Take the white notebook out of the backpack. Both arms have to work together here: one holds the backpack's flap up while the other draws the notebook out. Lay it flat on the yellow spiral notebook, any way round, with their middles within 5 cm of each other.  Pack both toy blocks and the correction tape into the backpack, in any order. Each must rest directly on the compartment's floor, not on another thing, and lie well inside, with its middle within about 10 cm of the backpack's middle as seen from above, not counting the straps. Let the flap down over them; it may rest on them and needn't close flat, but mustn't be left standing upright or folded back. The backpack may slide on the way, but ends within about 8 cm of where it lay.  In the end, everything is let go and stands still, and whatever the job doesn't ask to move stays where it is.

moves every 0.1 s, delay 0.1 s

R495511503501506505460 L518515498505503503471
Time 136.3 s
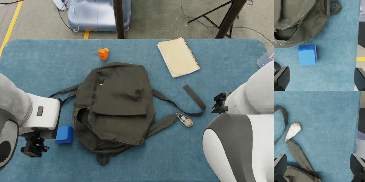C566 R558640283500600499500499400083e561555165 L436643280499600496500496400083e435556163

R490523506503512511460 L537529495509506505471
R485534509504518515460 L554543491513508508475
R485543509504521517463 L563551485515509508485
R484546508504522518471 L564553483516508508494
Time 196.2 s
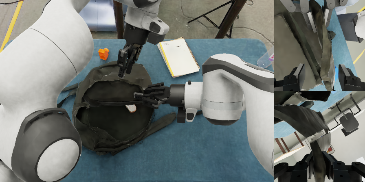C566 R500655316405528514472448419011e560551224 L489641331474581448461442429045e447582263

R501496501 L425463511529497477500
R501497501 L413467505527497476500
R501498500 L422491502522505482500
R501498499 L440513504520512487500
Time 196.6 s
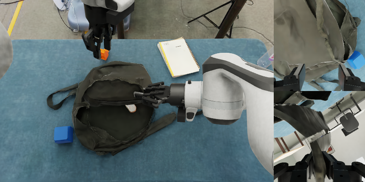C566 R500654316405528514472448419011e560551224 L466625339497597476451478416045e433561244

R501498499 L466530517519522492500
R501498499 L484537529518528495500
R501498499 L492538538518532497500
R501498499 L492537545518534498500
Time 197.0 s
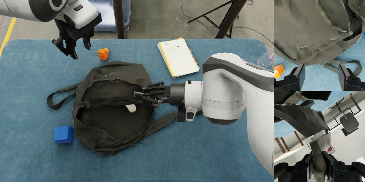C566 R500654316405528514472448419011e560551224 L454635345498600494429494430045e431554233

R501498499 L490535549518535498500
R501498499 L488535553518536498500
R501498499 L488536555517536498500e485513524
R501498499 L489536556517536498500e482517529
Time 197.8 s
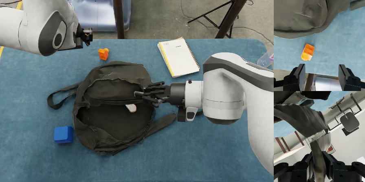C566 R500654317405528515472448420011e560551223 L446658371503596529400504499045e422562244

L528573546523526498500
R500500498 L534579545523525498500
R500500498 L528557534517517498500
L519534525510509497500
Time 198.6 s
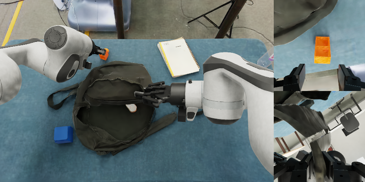C566 R500654316405528515472448419011e560551223 L455683383515586549405500530045e417576259

L501497511502498499500
L501501506
L501503503
L501503502
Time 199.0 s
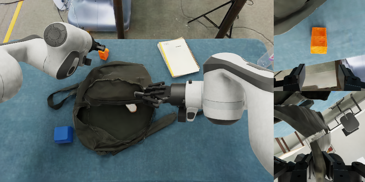C566 R500654316405528515472448419011e560551223 L455682385514585550404499529045e418576260

L500503501
hold
hold
hold
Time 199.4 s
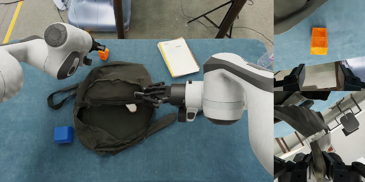C566 R500654316405528515472448420011e560551223 L455683386515585550404500528045e418577260

hold
hold
L503510503500501500511
L505522507500502500511
L507532511500503500507
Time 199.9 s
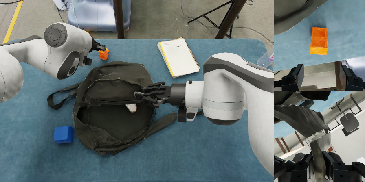C566 R500654316405528515472448420011e560551223 L455684386515585550404500528056e418579262

L508539514500504500500
L506530512501503499500
L505527514501503500500
L504523514501503500500
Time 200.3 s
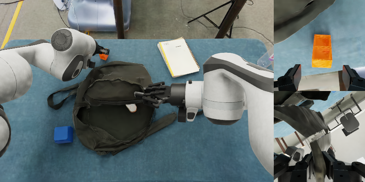C566 R500654316405528515472448420011e560551223 L457694388517585549405502530056e418585266

L504521513502503501500
L503514511502503501500
L502513510502503501500
L502511509501503501500
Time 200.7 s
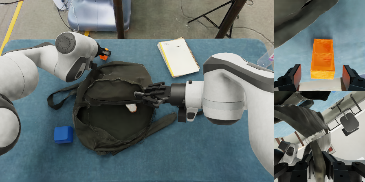C566 R500654316405528515472448420011e560551223 L458700391518585549405502531056e419590270

L501510508501503501500
L501510508501503502500
L501510507501503502500
L501509507501503502500
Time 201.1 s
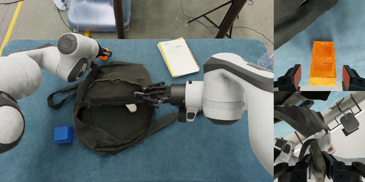C566 R500654316405528515472448419011e560551223 L458703392518585549405502532056e419593271

L501509507501503501500
L500506506501503501500
L500504505501502501500
L500501504
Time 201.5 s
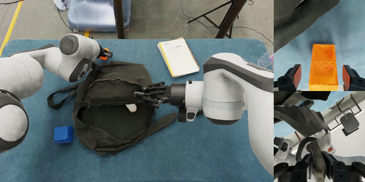C566 R500654316405528515472448420011e560551223 L459705393518585549405502532056e419595272

L500500504
L500499503501502501500
L499499503
L499499502
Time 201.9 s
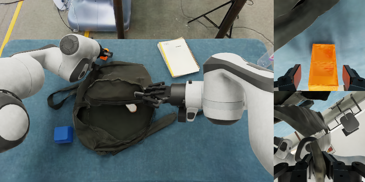C566 R500654316405528515472448420011e560551223 L459705393518585549406501533056e419596272

hold
hold
hold
hold
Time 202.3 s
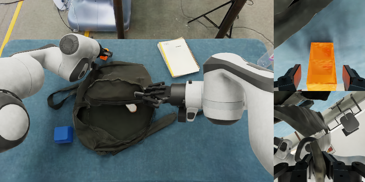C566 R500654316405528515472448420011e560551223 L459705394518585549406500534056e419596273

hold
L500500500500500500460
L500500500500500500460
L500500500500500500460
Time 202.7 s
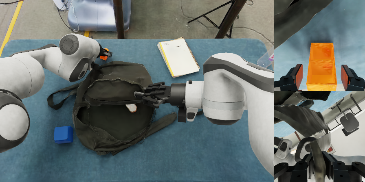C566 R500654316405528515472448420011e560551223 L459705394518585549406500534042e419596273

L500500500500500500460
L500500500500500500467
L500500500500500500470
L500500500500500500470
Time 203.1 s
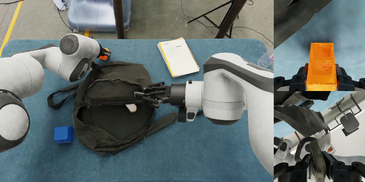C566 R500654316405528515472448420011e560551223 L459705394518585550406500534030e419596272

L500500500500500500470
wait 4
L498476498498496501490
L497452497496492502490
L488436491494486502490
L479427484492480502490
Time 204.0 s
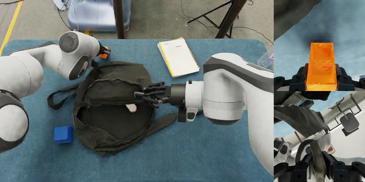C566 R500654316405528514472448420011e560551223 L458695396515585550404500528030e420590269

L459438471492472501490
L443455458493465501490
L429472447493460500490
L423481441494457500490
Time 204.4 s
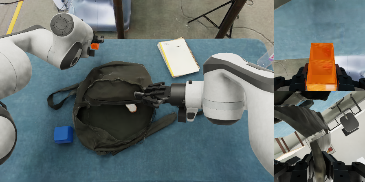C566 R500654316405528514472448419011e560551223 L445682392502587549400501502030e423578262

L427484432495458500490
L432483425497460501490
L442483413499465501490
L449483403500469501490
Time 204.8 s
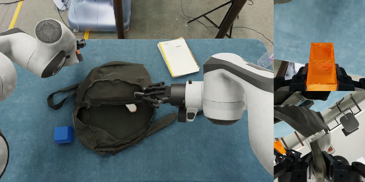C566 R500654316405528514472448419011e560551223 L425679376484588545406500465030e427567251

L455484394501472501490
L459484389502473501490
L467485388503476500490
L475485388504478500490
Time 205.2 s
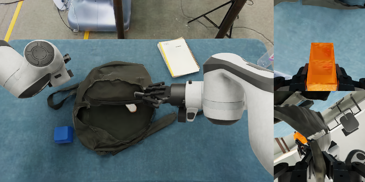C566 R500654316405528514472448419011e560551223 L412677351470587540418498443030e430557236

L497486389504483500490
L517487390504487500490
L534487392504491501490
L542487393504494502490
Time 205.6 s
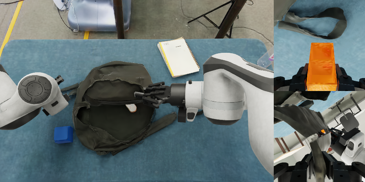C566 R500654316405528514472448419011e560551223 L415675324466586539424500434030e432550216

L550490405504497503490
L553493417503498503490e502501409
L559498437503500502490e499503436
L565503452502502501490
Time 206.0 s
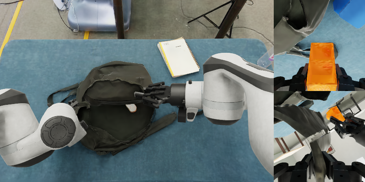C566 R500654316405528514472448419011e560551223 L434674304465584542423500437030e436548197

L569508464500503500490
L570512470499504500490
L569515474499504500490
L569517477498503500490
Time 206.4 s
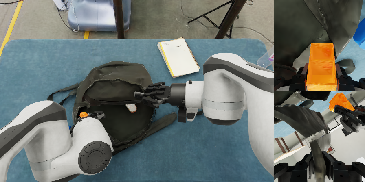C566 R500654316405528514472448419011e560551223 L458675297470583547417502445030e438548192

L566520483497504500490
L564524488497504500490
L553534500496505500490
L542543510494506500490
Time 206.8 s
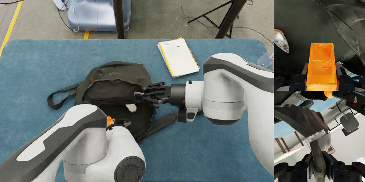C566 R500654316405528514472448419011e560551223 L480679294477584550411502454030e442548201

L529550521494507501490
L521556528495508500490
L512556532497506500490
L504554533498505499490
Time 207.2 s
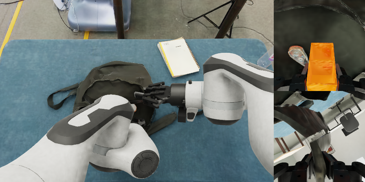C566 R500654316405528514472448419011e560551223 L489690302481584551406500465030e447551219

L499546528
L496537522
L497524513
L497513506
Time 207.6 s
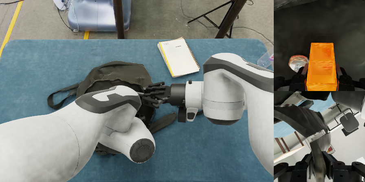C566 R500654316405528514472448419011e560551223 L488702309482585550405499468030e449556234

L497506501
L496502499
L495501498
L494501497
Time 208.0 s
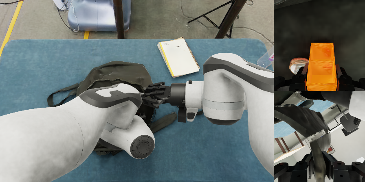C566 R500654316405528514472448419011e560551223 L489703310483585550405499468030e450558237

L494501497
L494501497
L495501497
L497501497
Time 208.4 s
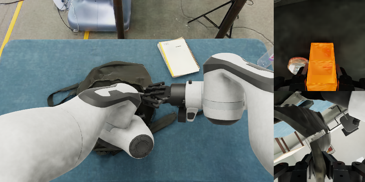C566 R500654316405528514472448419011e560551223 L488703310483585550406500467030e450558237

L498500498
L499499498
L499499498
L499499498
L499499498
L499499498
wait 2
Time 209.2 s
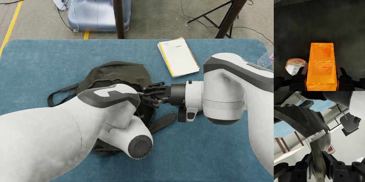C566 R500654316405528514472448419011e560551223 L488703310483585549406500466030e450558237

hold
hold
hold
hold
L501499501501500500540
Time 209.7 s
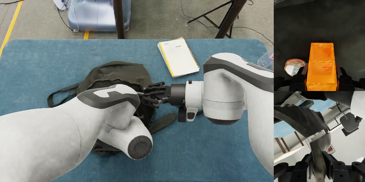C566 R500654316405528514472448419011e560551223 L487703309483585549406500466030e450558237

L501499501501500500540
L501499501501500500540
L501499501501500500531
L501499501500500500522
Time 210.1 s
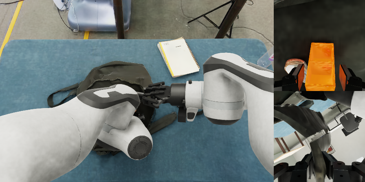C566 R500654316405528514472448419011e560551223 L487703309483585550406500466057e450558237

L501499501500500500513
hold
hold
hold
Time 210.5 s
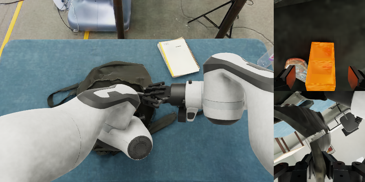C566 R500654316405528514472448419011e560551223 L488703310483585550406501466070e449557235

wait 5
L503484490
L506468479
L496454468500496501500
L484444460501493501500
L461443458502486502500
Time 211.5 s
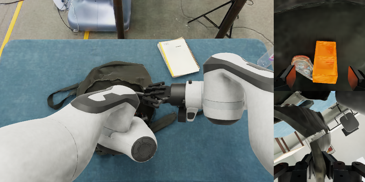C566 R500654316405528514472448419011e560551223 L490695304482586547407501463070e448553226

L442446459502480502500
L421458467502472503500
L408468474501466502500
L400479481500462502500
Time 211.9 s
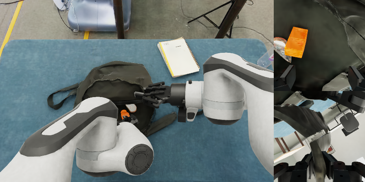C566 R500654316405528514472448419011e560551223 L473681295470585542420501440070e443548204

L397485486499460500500
L404494490498459500500
L413501492498458499500
L426510493498457499500
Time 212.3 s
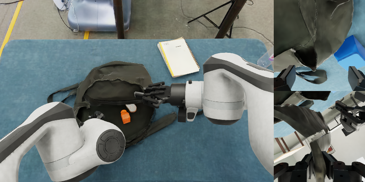C566 R500654316405528514472448419011e560551223 L444677291456586526451501413070e438548194

L437517495499456499500
L445523498498456499500
L449527502498456499500
L465523504497468499500
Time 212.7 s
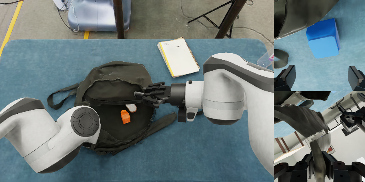C566 R500654316405528514472448419011e560551223 L426681289451587507492503400070e438548198

L480517504497480500500
L492511503497490501500
L498506502498494501500
L499503501498496501500
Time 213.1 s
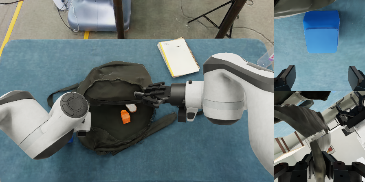C566 R500654316405528514472448419011e560551223 L421684289451587498506502400070e437548206

L499502500498496501500
L499502500498498501500
L500503500
L501502500
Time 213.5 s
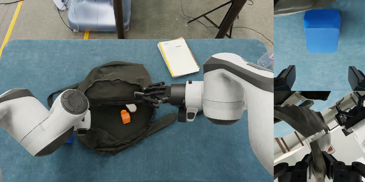C566 R500654316405528514472448419011e560551223 L420685289451587496509500400070e437548208

L502501500
hold
hold
hold
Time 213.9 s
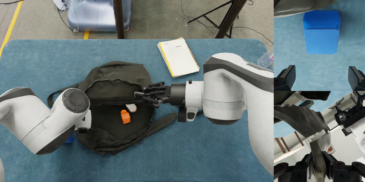C566 R500654316405528514472448419011e560551223 L421685290451587495509500400070e437548209

hold
hold
hold
L498511499501499500515
L497522499501499500515
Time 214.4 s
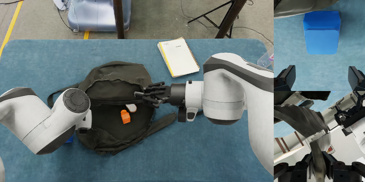C566 R500654316405528514472448419011e560551223 L421685290451587495509500400073e437548211

L496533499500499500512
L496541501
L496543503
L495540505
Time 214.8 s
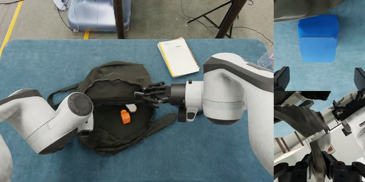C566 R500654316405528514472448419011e560551223 L421693288449586494511499401085e437549217

L494534507
L494524507
L495520507
L495518507502501498500
